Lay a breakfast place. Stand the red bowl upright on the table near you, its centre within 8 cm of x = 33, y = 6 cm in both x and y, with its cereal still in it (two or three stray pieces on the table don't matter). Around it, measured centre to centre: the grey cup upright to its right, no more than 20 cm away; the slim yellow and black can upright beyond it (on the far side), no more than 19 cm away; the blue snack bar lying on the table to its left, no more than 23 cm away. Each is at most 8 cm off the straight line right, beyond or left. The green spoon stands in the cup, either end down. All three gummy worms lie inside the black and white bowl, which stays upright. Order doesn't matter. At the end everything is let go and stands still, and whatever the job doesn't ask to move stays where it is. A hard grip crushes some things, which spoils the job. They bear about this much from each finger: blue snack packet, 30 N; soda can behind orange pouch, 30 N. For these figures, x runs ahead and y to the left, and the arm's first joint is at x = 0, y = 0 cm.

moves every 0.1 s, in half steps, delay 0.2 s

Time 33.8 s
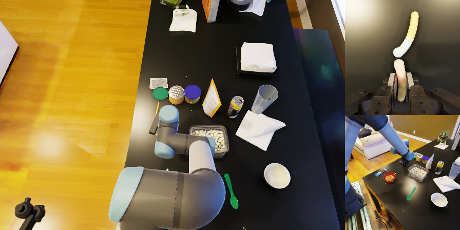C563 R498775355500600500533500594011

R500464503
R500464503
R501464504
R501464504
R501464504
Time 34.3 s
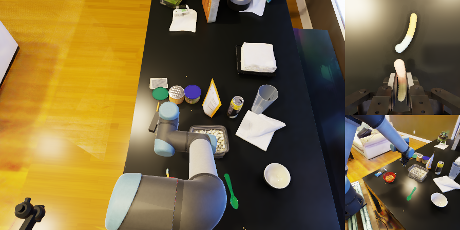C563 R498769355500600500533500594011

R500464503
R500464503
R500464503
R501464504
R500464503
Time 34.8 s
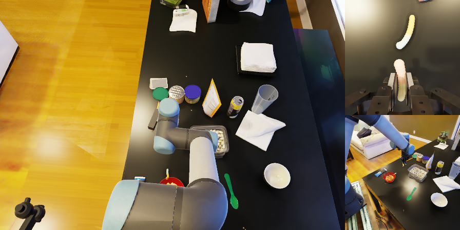C563 R498762355500600500533500594011

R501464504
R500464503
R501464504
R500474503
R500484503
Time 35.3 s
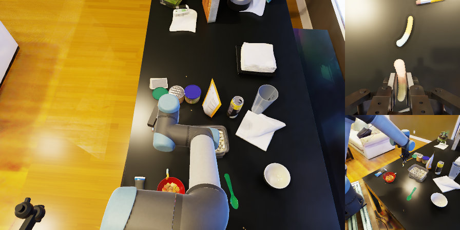C563 R498754355500600500533500594011

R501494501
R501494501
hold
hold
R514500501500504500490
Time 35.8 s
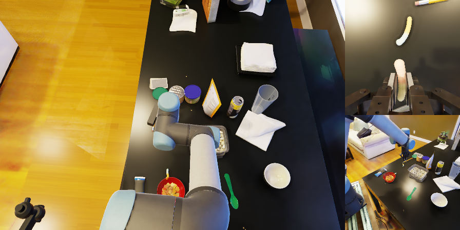C563 R498752355500600500533500594011

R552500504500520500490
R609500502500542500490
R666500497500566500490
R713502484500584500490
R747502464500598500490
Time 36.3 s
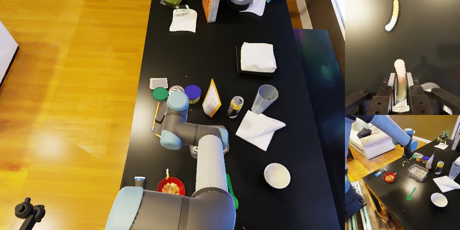C563 R510752356500600500547500588011

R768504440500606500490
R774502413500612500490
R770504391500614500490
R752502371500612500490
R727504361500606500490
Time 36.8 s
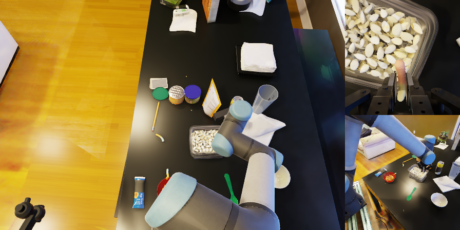C563 R566752344500600500596500529011

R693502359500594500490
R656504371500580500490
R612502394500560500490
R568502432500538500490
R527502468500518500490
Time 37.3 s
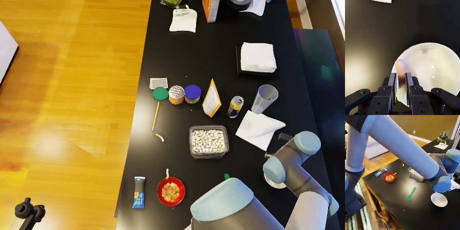C563 R612752315500600500590500456011

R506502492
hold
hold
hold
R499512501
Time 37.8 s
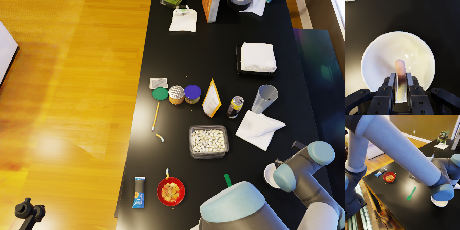C563 R618752309500600500584500445011

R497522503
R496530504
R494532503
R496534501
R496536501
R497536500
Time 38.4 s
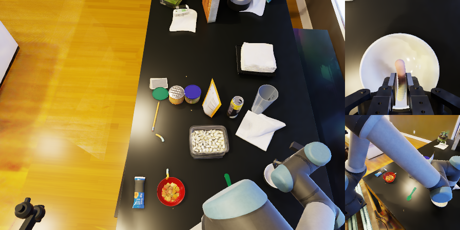C563 R618756310501600500584500445011

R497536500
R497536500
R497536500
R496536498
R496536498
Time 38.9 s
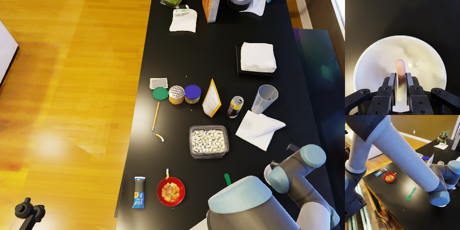C563 R618763310501600500584500445011

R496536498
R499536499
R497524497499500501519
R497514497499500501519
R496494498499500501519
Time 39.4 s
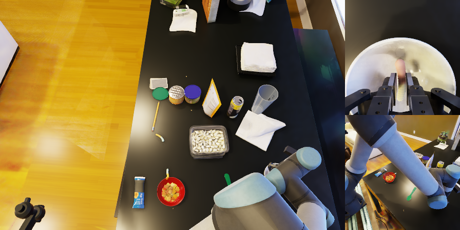C563 R618769310501600500584500445011

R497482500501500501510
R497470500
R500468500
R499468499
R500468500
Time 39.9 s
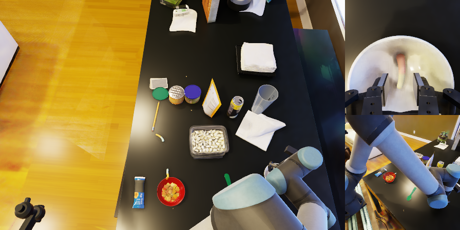C563 R617767310500600501584500445029

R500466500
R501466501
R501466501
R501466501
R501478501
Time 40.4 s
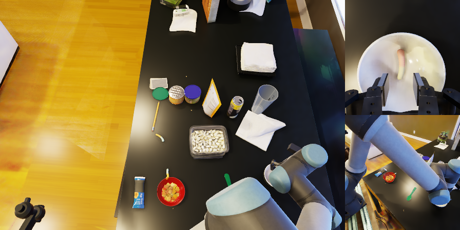C563 R617759310500600501583500445029

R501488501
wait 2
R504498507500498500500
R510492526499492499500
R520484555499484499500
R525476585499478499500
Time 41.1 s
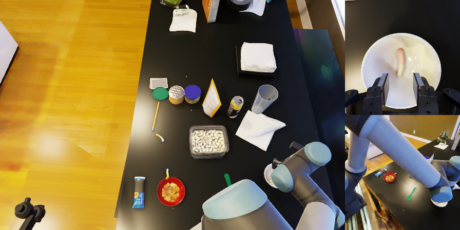C563 R617756311500600501584500446029

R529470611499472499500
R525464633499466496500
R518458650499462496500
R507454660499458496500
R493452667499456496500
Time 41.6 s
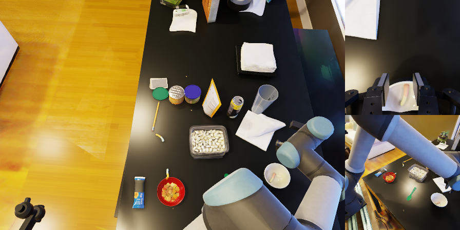C563 R623748333503600500593498463029

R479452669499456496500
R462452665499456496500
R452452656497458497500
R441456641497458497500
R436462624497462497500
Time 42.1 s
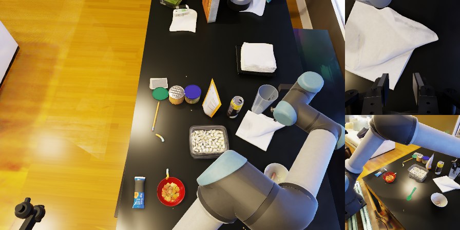C563 R620736370506600502600494496029

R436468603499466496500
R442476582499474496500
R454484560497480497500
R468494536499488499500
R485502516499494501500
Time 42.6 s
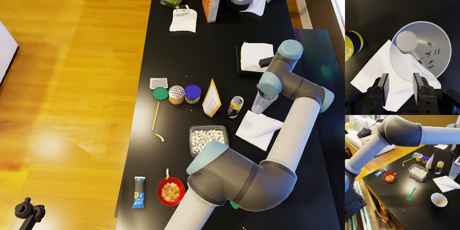C563 R607726395509600503597491522029

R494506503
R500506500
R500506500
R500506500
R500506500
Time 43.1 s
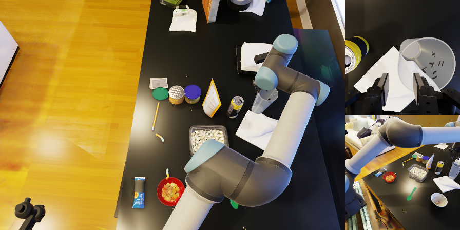C563 R604725398509600503596491525029

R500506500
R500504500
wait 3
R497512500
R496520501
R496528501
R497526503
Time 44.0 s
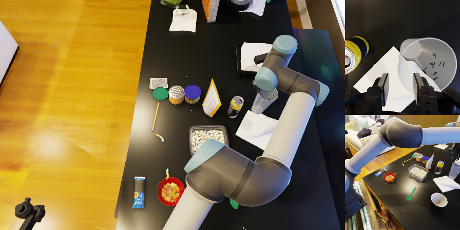C563 R604726398509600502596491525029

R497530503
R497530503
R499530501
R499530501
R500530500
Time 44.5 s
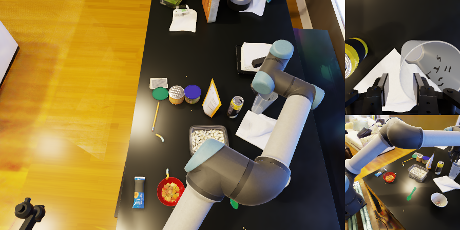C563 R604732398509600503596491525029

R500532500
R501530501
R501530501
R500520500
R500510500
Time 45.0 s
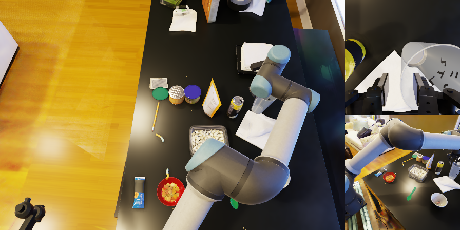C563 R604738399509600503596491525029

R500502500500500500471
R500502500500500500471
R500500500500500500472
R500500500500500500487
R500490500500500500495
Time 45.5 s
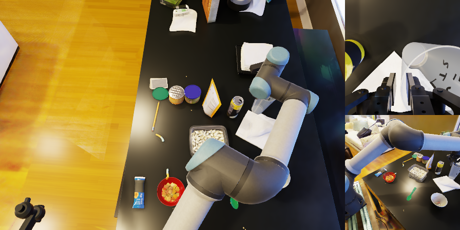C563 R604741399509600502596491525009

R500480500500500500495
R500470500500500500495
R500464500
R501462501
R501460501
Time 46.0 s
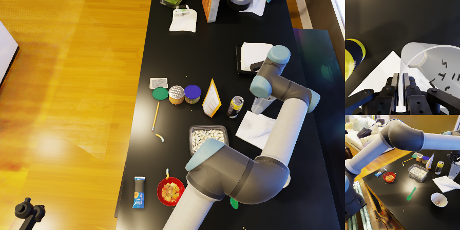C563 R604739399508600502596492526005

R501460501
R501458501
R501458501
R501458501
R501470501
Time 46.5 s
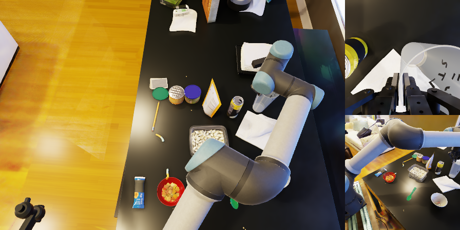C563 R604733398508600502596492526005

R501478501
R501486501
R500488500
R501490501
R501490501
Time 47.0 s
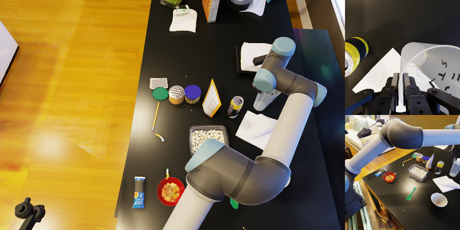C563 R604729399508600502596492526005

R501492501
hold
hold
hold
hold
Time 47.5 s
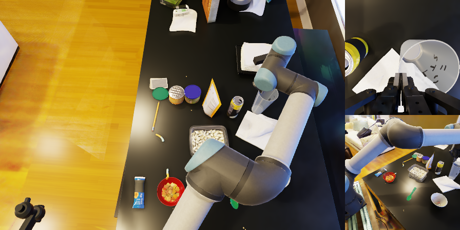C563 R604728399509600502596491525001

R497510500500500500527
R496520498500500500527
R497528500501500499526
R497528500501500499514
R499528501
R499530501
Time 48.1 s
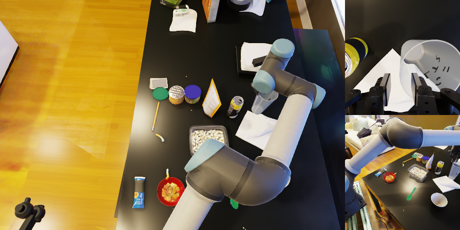C563 R604731399509600503596491525026

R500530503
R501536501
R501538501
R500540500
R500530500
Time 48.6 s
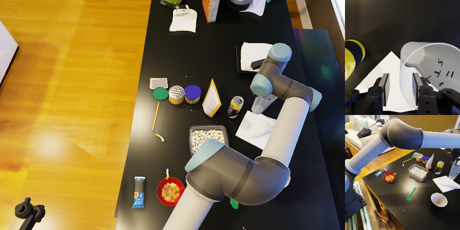C563 R604736399509600504596490525028

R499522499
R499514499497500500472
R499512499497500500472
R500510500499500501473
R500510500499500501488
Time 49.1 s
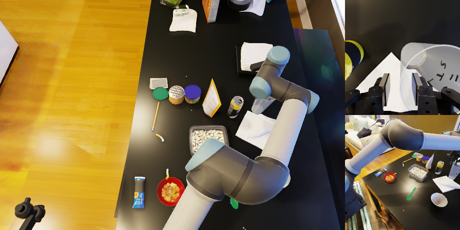C563 R604739399509600503596490525019

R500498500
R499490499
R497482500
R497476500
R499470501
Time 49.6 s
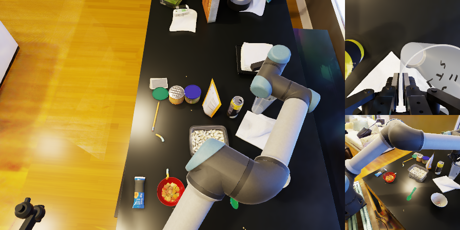C563 R604738399509600502596491526004

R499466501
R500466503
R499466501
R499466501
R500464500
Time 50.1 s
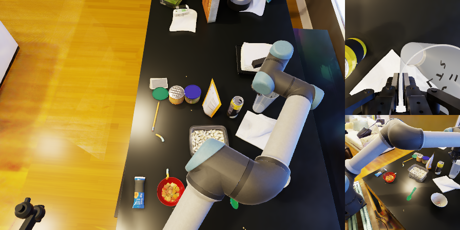C563 R604733399509600502596491526004

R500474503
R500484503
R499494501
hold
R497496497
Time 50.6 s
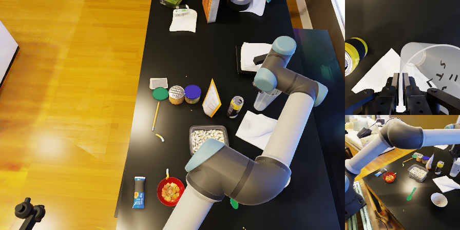C563 R604728399509600502596491526004

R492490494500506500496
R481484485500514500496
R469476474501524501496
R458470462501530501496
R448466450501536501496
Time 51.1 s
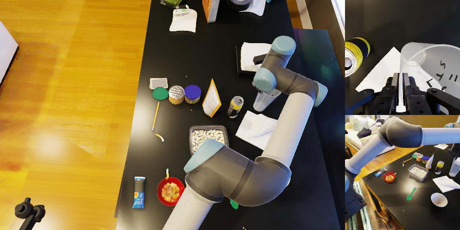C563 R602727397508600502597491520004

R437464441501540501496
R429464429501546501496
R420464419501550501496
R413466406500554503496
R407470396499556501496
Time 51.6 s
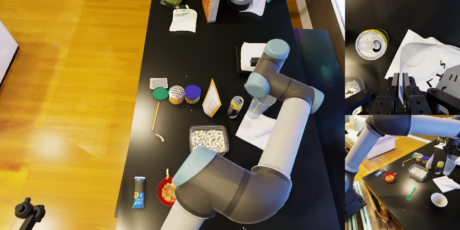C563 R590720385507600500599493490004

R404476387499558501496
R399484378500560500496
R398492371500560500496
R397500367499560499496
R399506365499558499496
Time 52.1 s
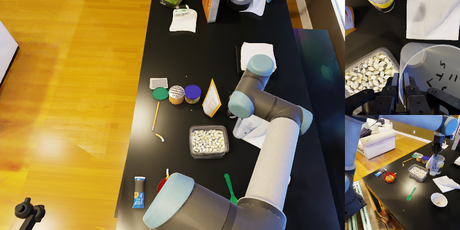C563 R569715360505600497585494448004

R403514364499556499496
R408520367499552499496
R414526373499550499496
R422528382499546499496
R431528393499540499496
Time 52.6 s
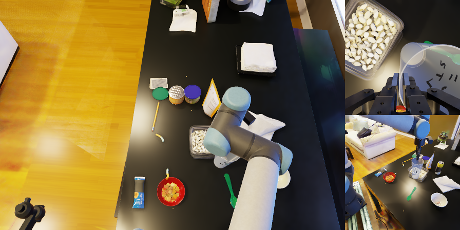C563 R547717330504600493555492417004

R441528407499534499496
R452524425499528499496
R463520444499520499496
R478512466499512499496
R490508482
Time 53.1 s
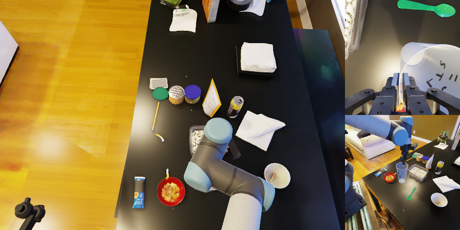C563 R533723308503600491529491405004

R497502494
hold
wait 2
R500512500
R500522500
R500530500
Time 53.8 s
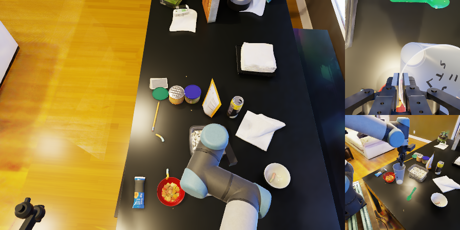C563 R531724305503600491526491404004

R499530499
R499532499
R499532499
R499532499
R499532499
